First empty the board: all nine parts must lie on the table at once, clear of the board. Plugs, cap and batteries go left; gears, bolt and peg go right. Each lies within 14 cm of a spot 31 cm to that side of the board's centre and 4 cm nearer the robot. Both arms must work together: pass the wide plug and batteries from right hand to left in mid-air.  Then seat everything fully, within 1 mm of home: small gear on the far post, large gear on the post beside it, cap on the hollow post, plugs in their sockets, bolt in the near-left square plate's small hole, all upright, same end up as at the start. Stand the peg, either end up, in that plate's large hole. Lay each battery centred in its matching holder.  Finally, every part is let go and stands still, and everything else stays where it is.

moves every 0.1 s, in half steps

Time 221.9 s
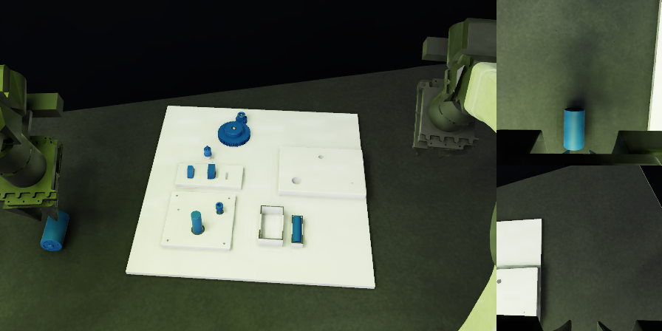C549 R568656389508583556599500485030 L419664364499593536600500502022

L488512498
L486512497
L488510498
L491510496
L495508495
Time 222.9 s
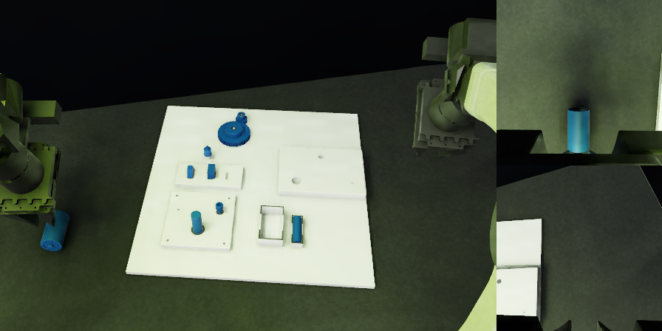C549 R568656389508583556599500485030 L417667363499593536600501501022

L498496502
L497494504
L500494502
L500496500
L500496500
L500496500
L500496500
L500496500
L500496500
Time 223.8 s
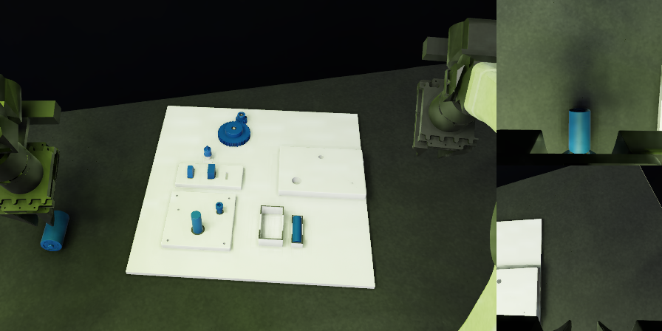C549 R568656389508583556599500485030 L417667363499593537600501500022

L500508508500500500527
L500520518500500500527
L499532524500500500516
L501540525
L502544523
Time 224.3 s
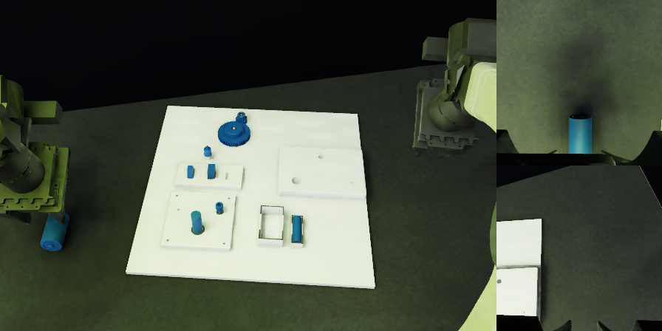C549 R568656389508583556599500485030 L416669366499592538600501500049

L502536519
L501532515
L502532511
L502534509
L505536505
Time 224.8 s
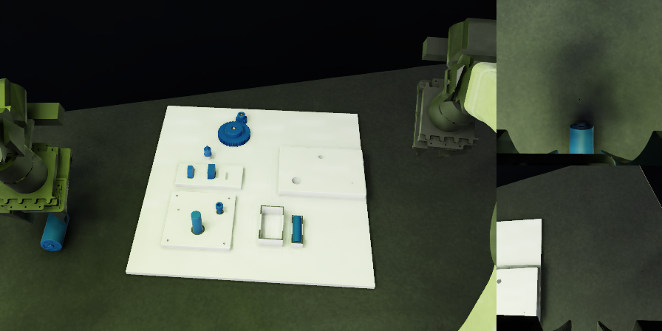C549 R568656389508583556599500485030 L416671368499592540600501500049

L506540501494498499500
L504540499494498499500
L504536499494498499500
L504530499494500499500
L504526499494500499500
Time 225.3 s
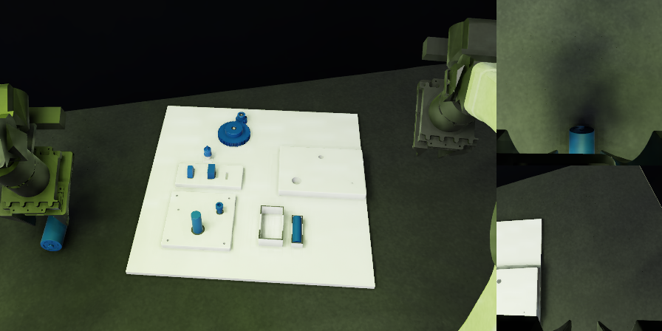C549 R568656389508583556599500485030 L416673368499592540600501500049

L505526497494500499500
L505526497492500498500
L505526495492498498500
L505522495492498498500
L502510498
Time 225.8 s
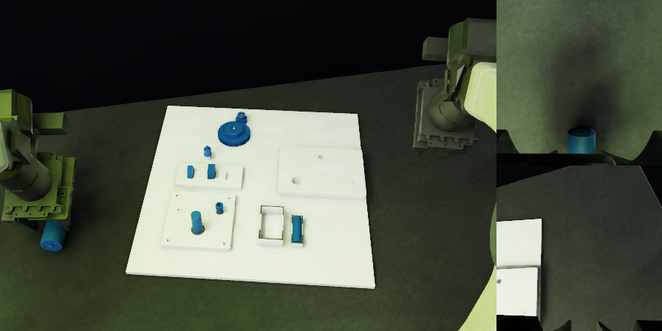C549 R568656389508583556599500485030 L416677368499593537600501501049

hold
hold
hold
hold
L500496502
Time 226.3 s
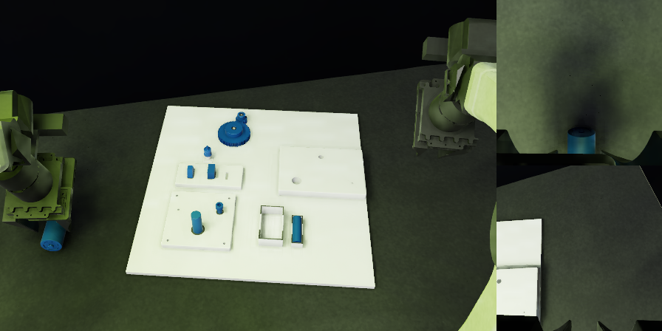C549 R568656389508583556599500485030 L416677368499593537600501501049

hold
hold
hold
hold
L500500498500502500460
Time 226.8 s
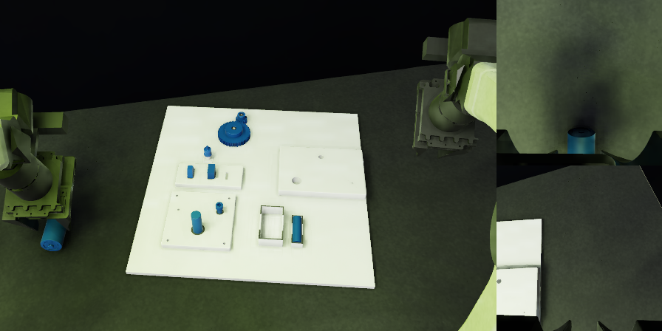C549 R568656389508583556599500485030 L416676368499593537600500501042

L500500500500502500460
L500500500502500500465
L500500500502500500472
L500500500502502500472
L500500500500500500472
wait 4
L500488500
L500478500
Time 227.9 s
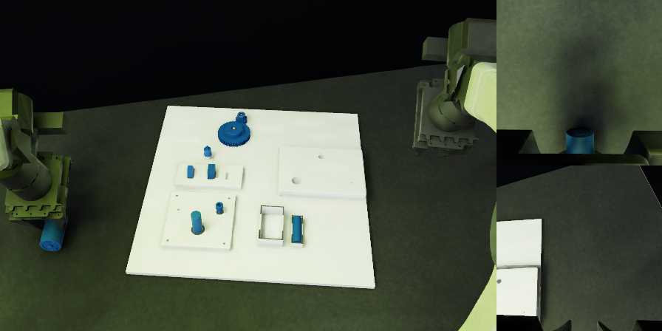C549 R568656389508583556599500485030 L416676368499593537600501501029

L500452500
L500428500
L504394501
L508370500
L536380495
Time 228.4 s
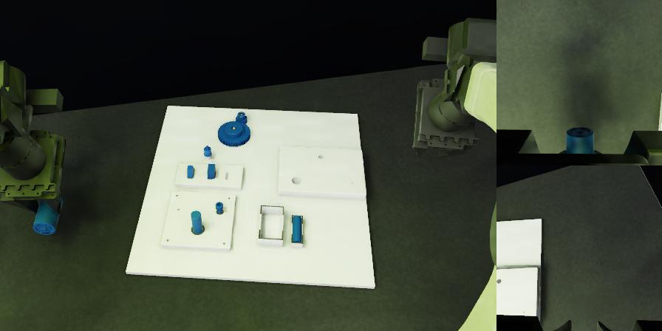C549 R568656389508583556599500485030 L417664370499593537600501501029

L559402489500500498490
L575434480495500497490
L582462477490500498490
L579476481492496498490
L580484487494494499490
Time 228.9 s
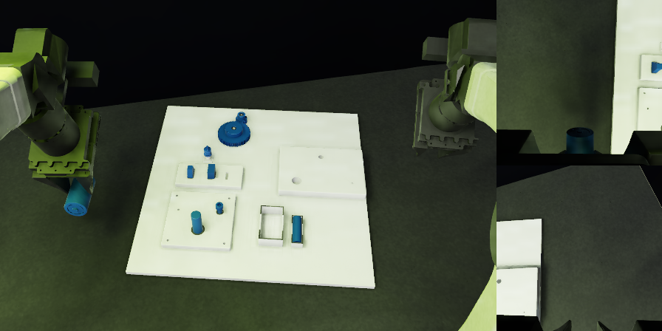C549 R568656389508583556599500485030 L434654369503593536600499496029

L553486492496494499490
L551488498498494500490
L557492501498492502490
L571498502496494501490
L557500501496496501490
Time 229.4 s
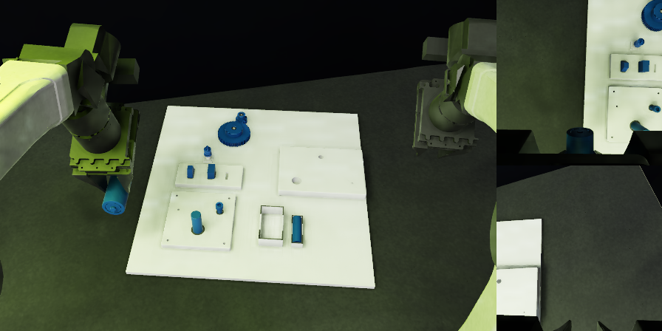C549 R568656389508583556599500485030 L448653369504594535600498494029

L559500499496496499490
L559500499496494499490
L569498503496492501490
L555498503498494502490
L559500499
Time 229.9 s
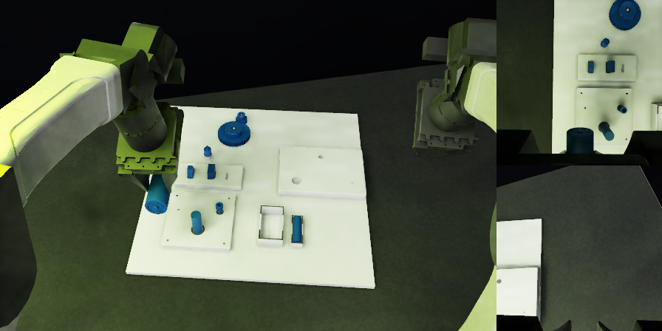C549 R568656389508583556599500485030 L463654369505594533600497493029

L560500498496494501490
L571500504496494501490
L552500504496494499490
L557502499496496499490
L558502497496494501490
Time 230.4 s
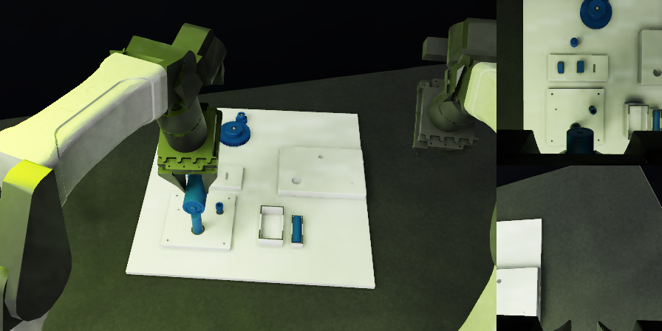C549 R568656389508583556599500485030 L476654369506595532600496492029

L571500502496496501490
L555502499
L558502495496496501490
L558504495493494503490
L571504502493494503490
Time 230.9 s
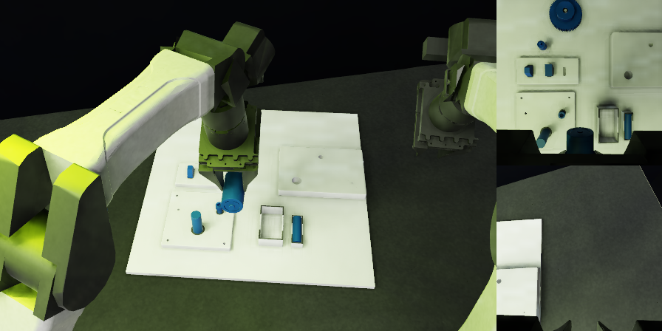C549 R568656389508583556599500485030 L491654371508595531599495491029

L549506499495496503490
L545522489491496504490
L533532488488496508490
L537536497488496508490
L527536499491494506490
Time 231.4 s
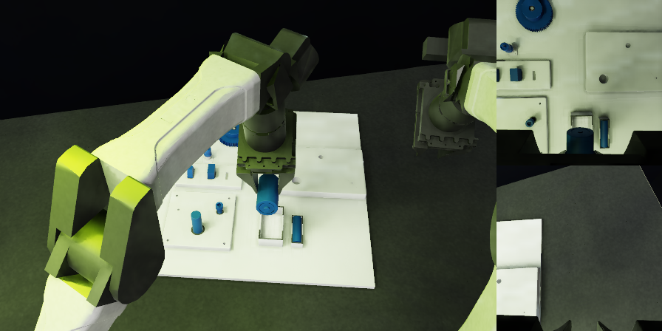C549 R568656389508583556599500485030 L503658371508596528599495490029

L512536490490496508490
L498530487490496508490
L495526495493496507490
L494524501495496505490
L494522501497496505490
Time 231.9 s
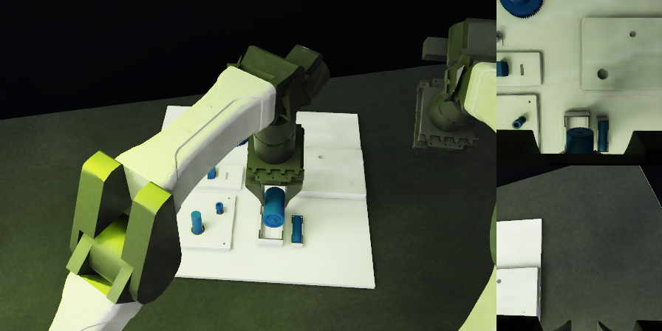C549 R568656389508583556599500485030 L505664370505597524600497490029

L493522503497496505490
L493516503497496504490
L495520503497496505490
L496520501497496505490
L495516503
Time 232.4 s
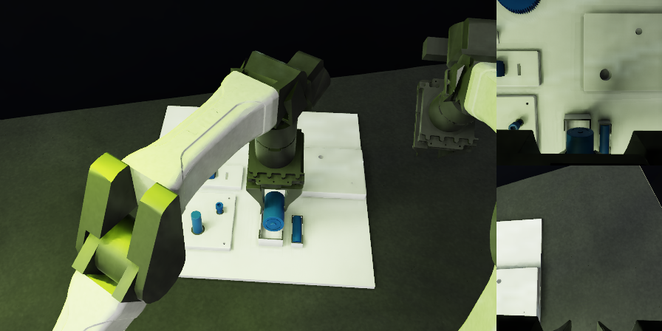C549 R568656389508583556599500485030 L505667370503597522600499491029

L494512501
L494506501
L494504501
L494504501
L494504501
L496502501
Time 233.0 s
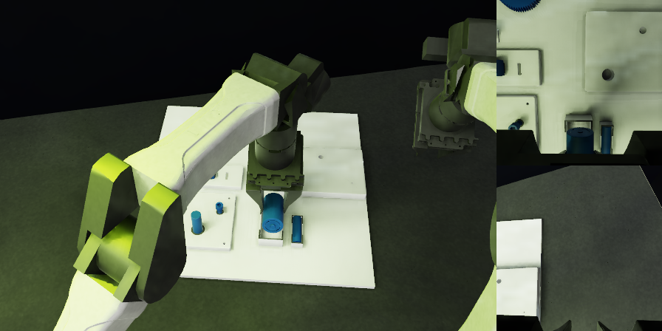C549 R568656389508583556599500485030 L504667370502598522600499492029

L496502499
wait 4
L500506500
L500510500
L502514500
L502516500
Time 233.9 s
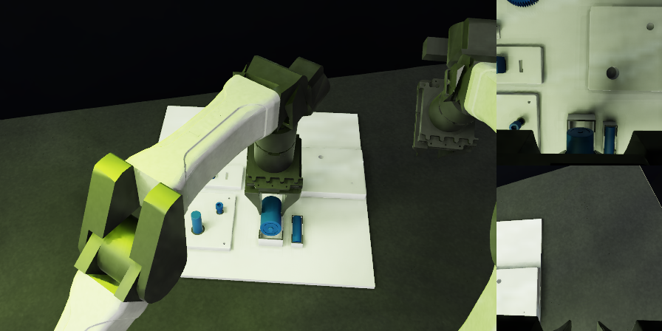C549 R568656389508583556599500485030 L504669369501598521600501493029

L503514505
L505514507
L504510509
L504510511
L504514511
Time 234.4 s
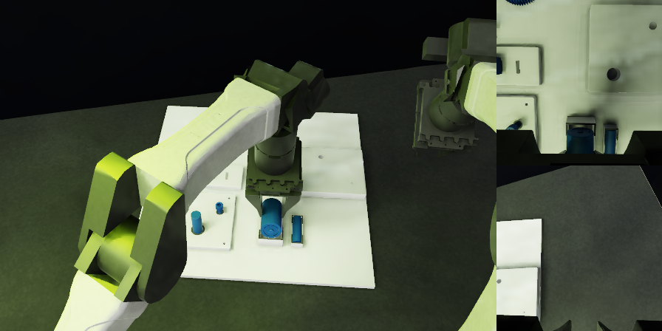C549 R568656389508583556599500485030 L504670370501598521600501493029

L502516509
L503520507
L501520506
L501520504
L501520504
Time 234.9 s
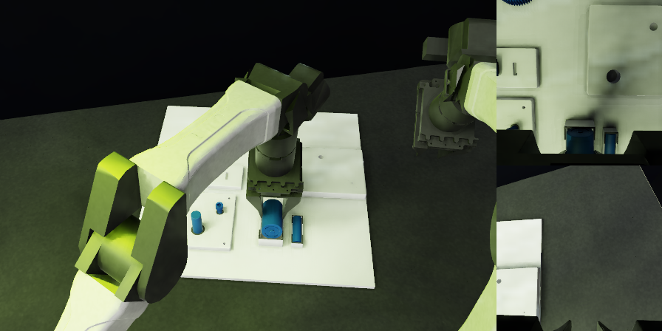C549 R568656389508583556599500485030 L504672370501598521600501493029

L502518502
L502516502
L502512502
L502510502
L502506502
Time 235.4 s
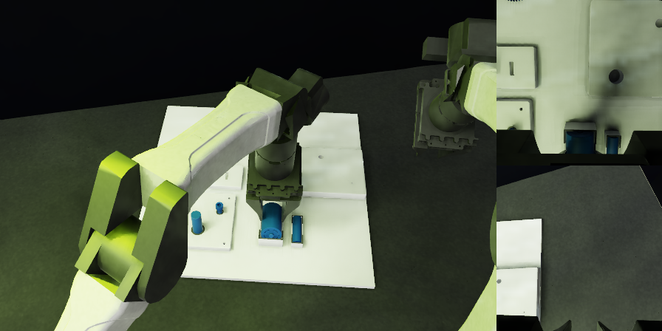C549 R568656389508583556599500485030 L504674370501598521600501493029

L500506502
L500506502
L500506502
L502506502
L502506500
L502506500
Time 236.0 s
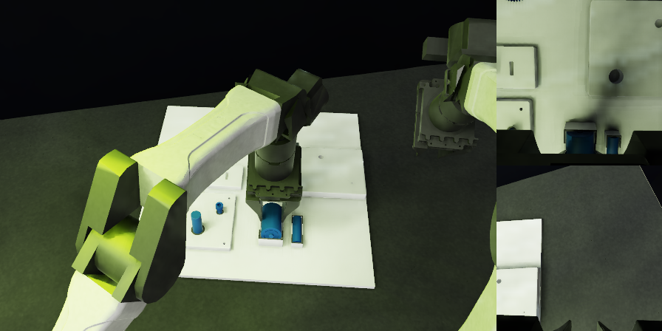C549 R568656389508583556599500485030 L504674370501598522600500493029

L502504500
L502506502
L502504502
L502504502
L502504500
L502504500
L502504502
L501504504
L501504504
L503504505
L503504505
L504504503
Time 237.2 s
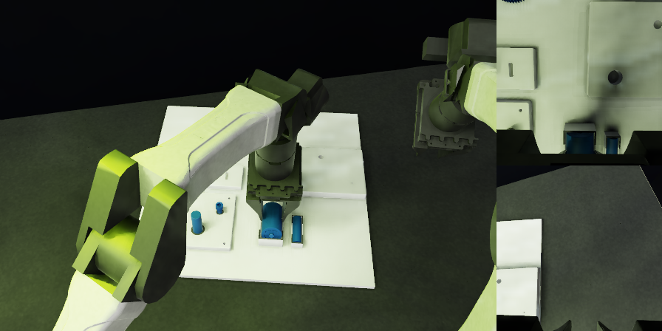C549 R568656389508583556599500485030 L504674370501598522600500492029

L504504503
L504504503
L502504502
L502504502
L502504502
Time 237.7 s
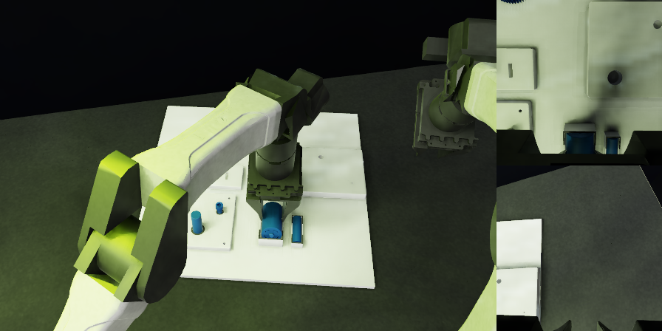C549 R568656389508583556599500485030 L504674370501598522600501492029

L502504502
L502504502
L502504502
L502504502
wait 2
L500504502500500502490
L500504502
L500504502
L500504502
L500504502
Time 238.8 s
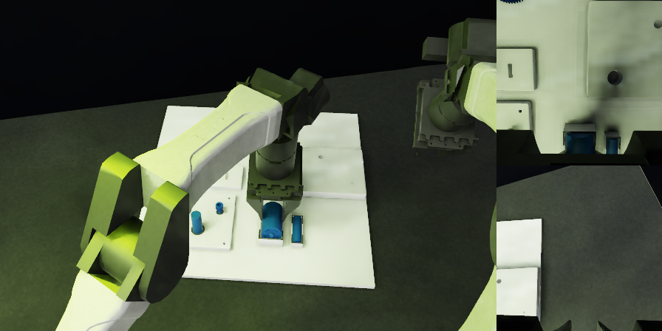C549 R568656389508583556599500485030 L504674370501598521600501492029

L500504502
L500504502
L500504502
L500504502
L500504502
L500504502
hold
hold
hold
hold
L500502502
L498500500
hold
hold
hold
hold
L498500500
L496498501
L496498501
L496498501
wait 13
L498498502502500500514
L498498500502500500513
L498498502502500500513
L500494500
L500494502
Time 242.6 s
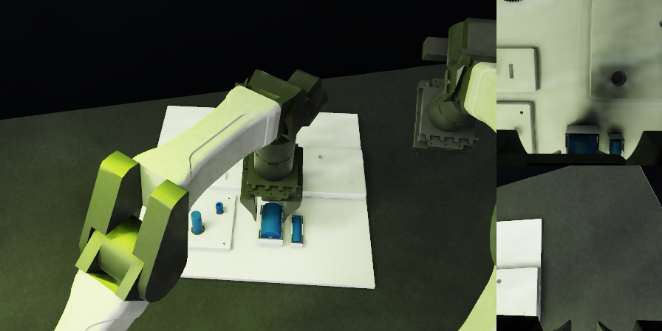C549 R568656389508583556599500485030 L504675370500598521600501492041

L500492502
L500492502
L500492500
L500494500
L500486500
L500478500
L500462498504500499500
L501446496505500497500
L500420490507500495500
L498396481509498494500
L494394470511498494500
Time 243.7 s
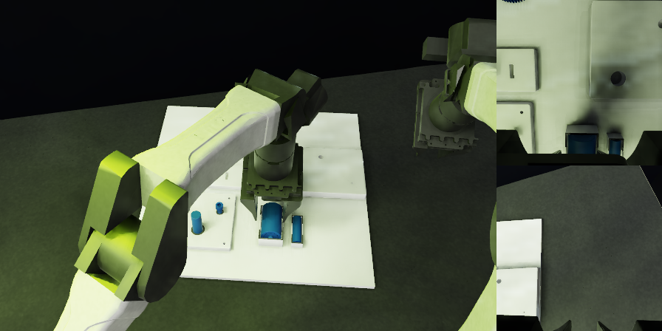C549 R568656389508583556599500485030 L503674370501598521600501492041

L491392462511500494500
L492402460511500496500
L496418471511500496500
L497432475509498498500
L494440480507498497500
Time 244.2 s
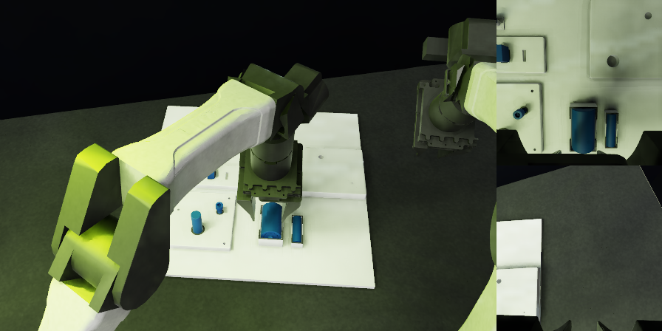C549 R568656389508583556599500485030 L503667365501597523600501492041

L492440480507498497500
L492436478509500498500
L491432474509500498500
L494432478511500498500
L497432483511500496500
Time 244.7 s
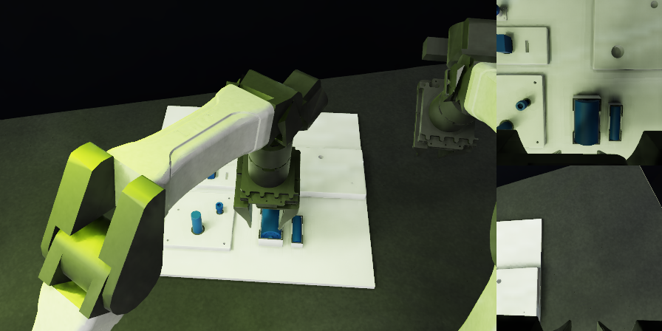C549 R568656389508583556599500485030 L501667362500597523600502492041

L498436489509498496500
L498438491509498496500
L496440491507498497500
L496440491507500497500
L496444491507500497500
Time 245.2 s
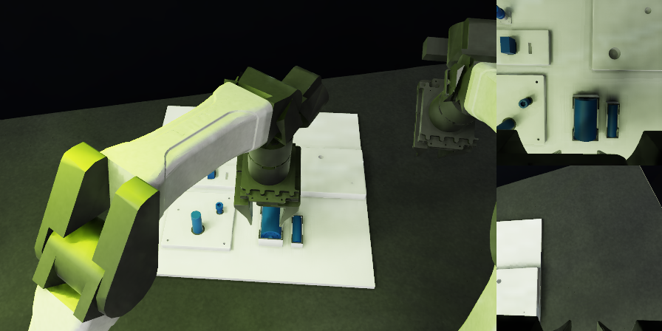C549 R568656389508583556599500485030 L502664362501597526600501492041

L496454491
L497474493
L497494495
L498506498
L500508500
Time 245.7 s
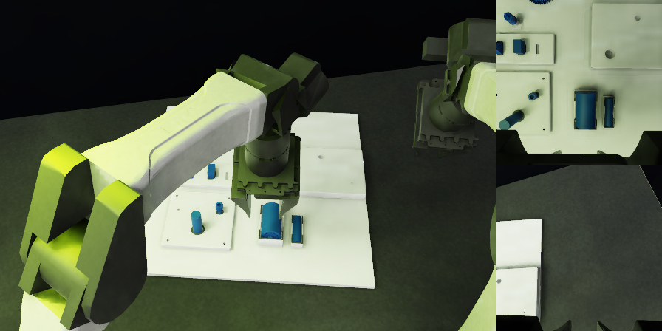C549 R568656389508583556599500485030 L501659361502596528600500492041

L502508502
L504508503
L504508503
L502508502
L502510502
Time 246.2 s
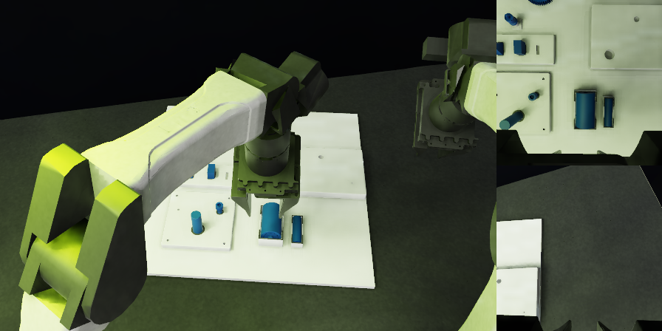C549 R568656389508583556599500485030 L501658361502596528600500492041

L502510502
L502510502
L500508500
L500504500
hold
hold
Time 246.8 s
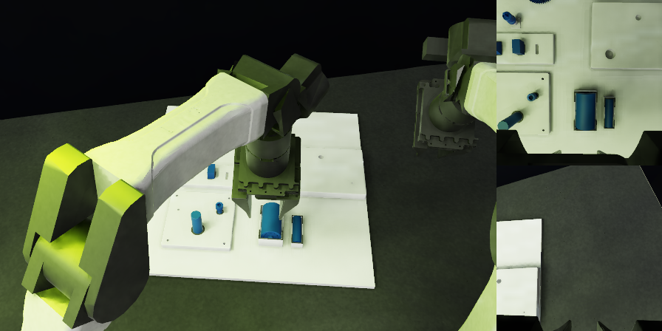C549 R568656389508583556599500485030 L501659361502596527600500492041

L500502502500504500533
L502502502500510500533
L501502504500518500521
L503502505500526500500
L505504507500536498500
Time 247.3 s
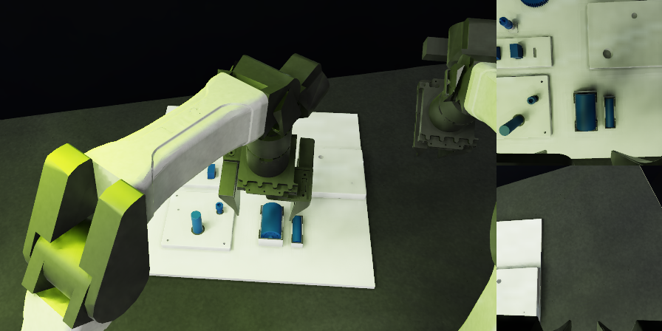C549 R568656389508583556599500485030 L501659362503596528599501486075

L507504507500544498500
L506506509500552498500
L507506507500556498500
L505508507498558498500
L505510507498560498500
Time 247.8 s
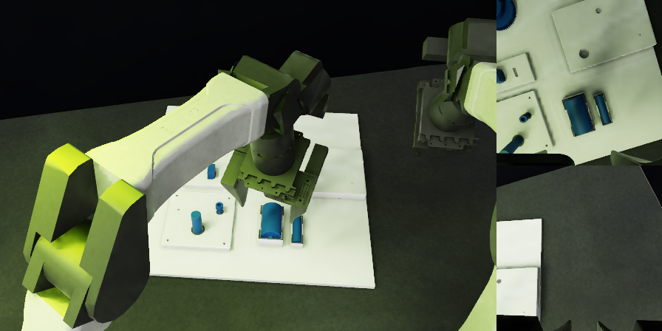C549 R568656389508583556599500485030 L502659363511596527591501458074

L505510507498560498500
L504508511498560498500
L502506513500560498500
L503504515501560496500
L502500513501560496500
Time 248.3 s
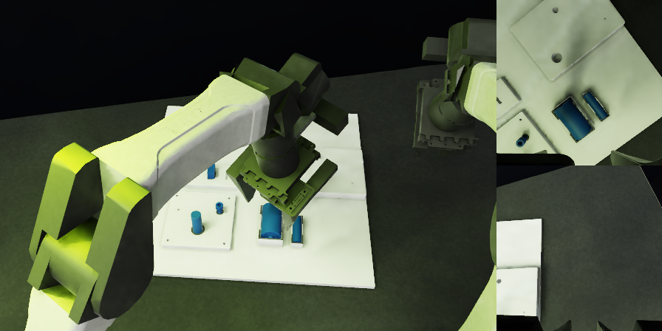C549 R568656389508583556599500485030 L503661364519596521571501430074

L504498513501560496500
L502500511501560496500
L501502506500560498500
L497504504498560500500
L497504504498560500500
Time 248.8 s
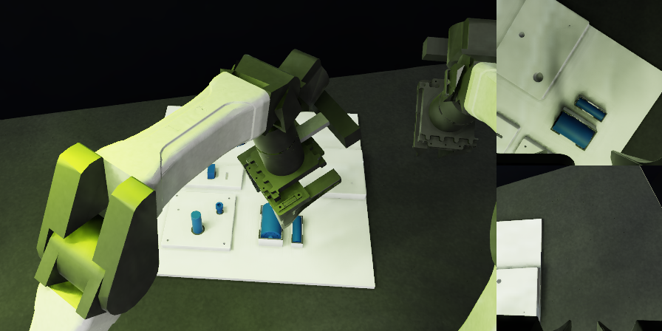C549 R568656389508583556599500485030 L504662367526595515543503410074

L495506503496560499500
L493508503496560499500
L494510501496558499500
L494514501496556499500
L495512497496544499500
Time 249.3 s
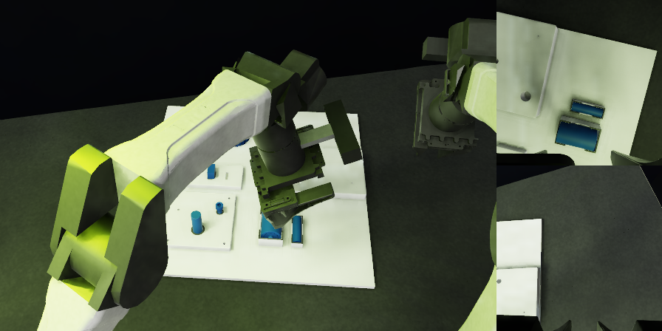C549 R568656389508583556599500485030 L505664369529595506512503401074

L495512497496538499500
L494510499496534499500
L494506499496528499500
L494504501496522499500
L493502496494514499500
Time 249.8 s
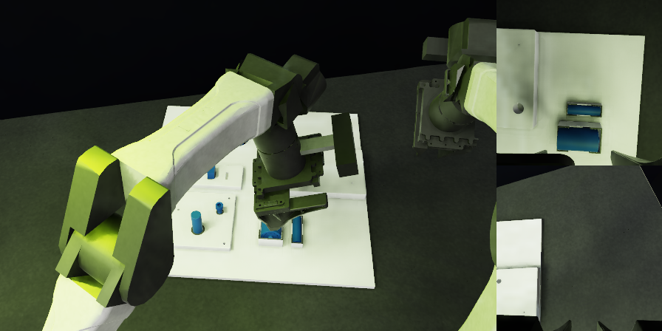C549 R568656389508583556599500485030 L505665369529596501495503400074

L493500496495508497500
L493500495495506497500
L493500495495504497500
L493500495
L497500495
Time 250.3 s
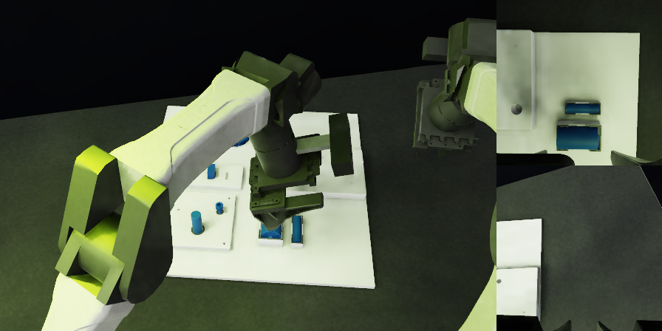C549 R568656389508583556599500485030 L504665369531595499492501400074

hold
hold
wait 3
L500506502
L500512502
L500520502
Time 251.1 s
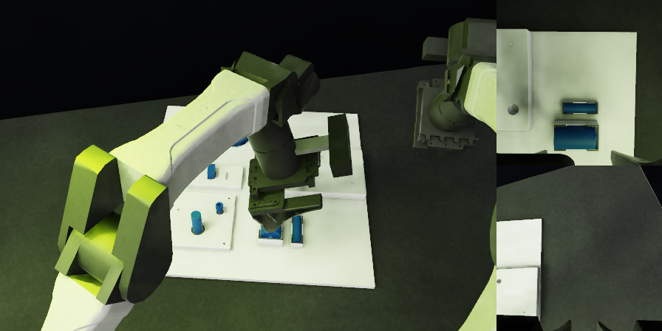C549 R568656389508583556599500485030 L504666368530595497492499400074

L502526502
L503518505
L505512507
L506510509507500497500
L504510509507500497500
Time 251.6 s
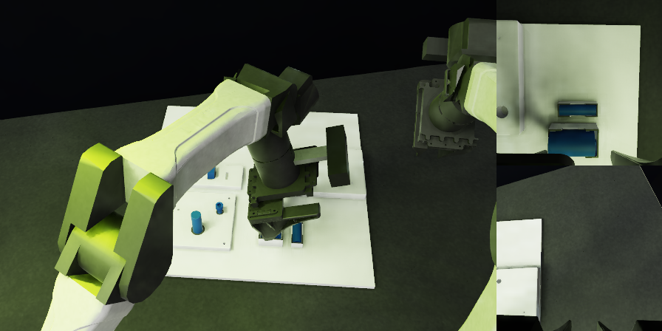C549 R568656389508583556599500485030 L503671368529595496492498400074

L505508507507500497500
L505508507
L505510507
L505512507
L505512507
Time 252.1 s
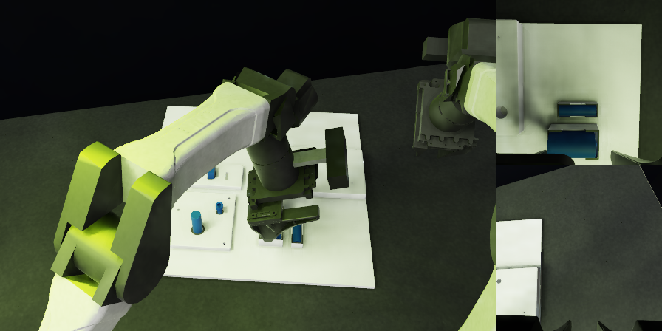C549 R568656389508583556599500485030 L503671368530595497492499400074

L505512507
L505512507
L505512507
L505510507
L503510507
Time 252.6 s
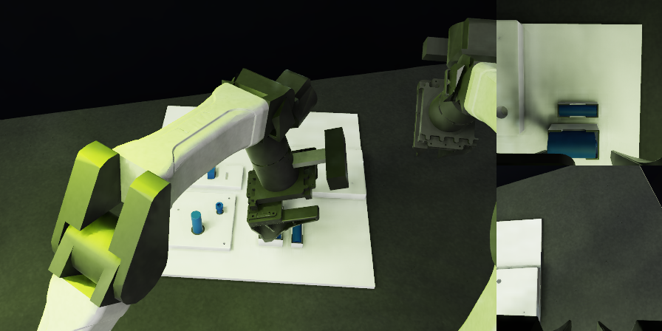C549 R568656389508583556599500485030 L503671368530595497492500400074

L503510507
L503510507
L503510507
L503510507
L503510507
L503510507
L503510507
L503504505
L503500505
L503494507
L502490509
L504490509
L506490511
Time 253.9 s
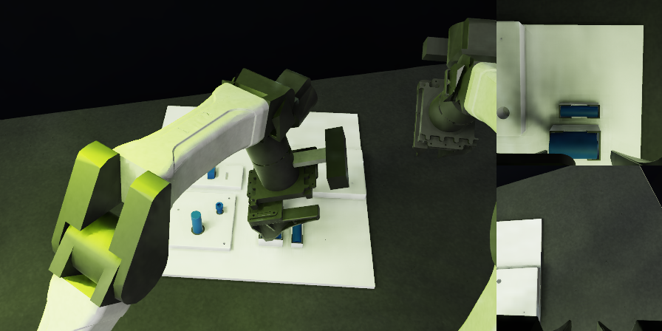C549 R568656389508583556599500485030 L504671368531595498492500400074

L502492509
L501490504
L500492502
L500494502
L500496502
L498500502
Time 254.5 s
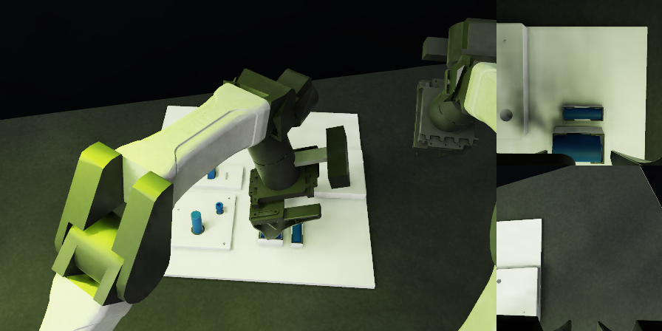C549 R568656389508583556599500485030 L504672369531595499492501400074

hold
L496504497
L495504495
L493504495
L495500495
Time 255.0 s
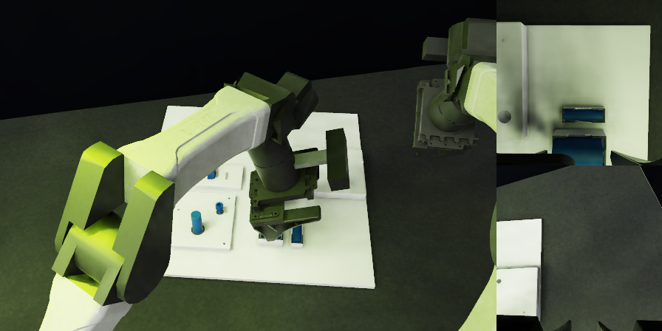C549 R568656389508583556599500485030 L504673369531595499492501400074

L495496497
L496492497
L495492497
L495492497
L495492497
L495494497
L496494497
L498492500
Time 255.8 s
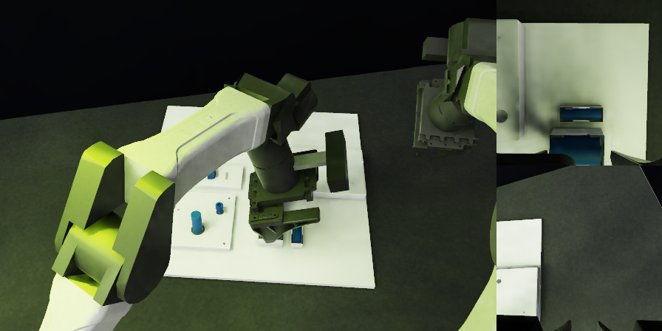C549 R568656389508583556599500485030 L504674369531595498492500400074

L500492502
L501492504
L501492504
L503494505
L502498502
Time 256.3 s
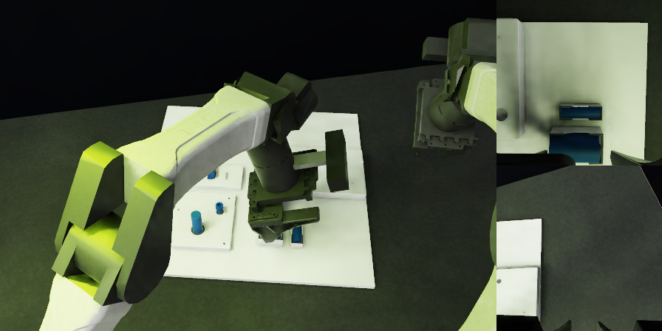C549 R568656389508583556599500485030 L504673369530595498492500400074

L502498502
L502498502
L502498502
L502498502
L502498502
L502498502
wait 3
L502498502500500500490
L500498500500500500490
hold
L499500496
